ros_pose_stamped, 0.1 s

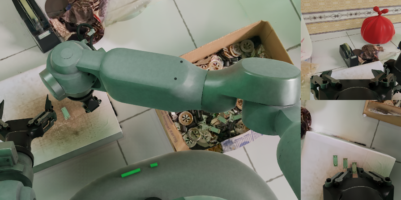R 389 91 127, -2 5 -100, -91 -42 0, 11. L 411 209 238, 78 -13 -61, -15 -99 1, 97. Camera 130 3 1272, 19 -6 -98, -27 -96 0
right_pose: {position: {x: 0.3887, y: 0.0908, z: 0.1269}, orientation: {x: -0.843, y: 0.538, z: 0.022, w: 0.015}}
right_gripper: {position: 0.0109}
left_pose: {position: {x: 0.4114, y: 0.2092, z: 0.2383}, orientation: {x: 0.894, y: -0.066, z: 0.441, w: 0.039}}
left_gripper: {position: 0.0966}

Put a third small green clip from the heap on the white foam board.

right_pose: {position: {x: 0.3873, y: 0.0890, z: 0.1340}, orientation: {x: -0.843, y: 0.538, z: 0.023, w: 0.014}}
right_gripper: {position: 0.0247}
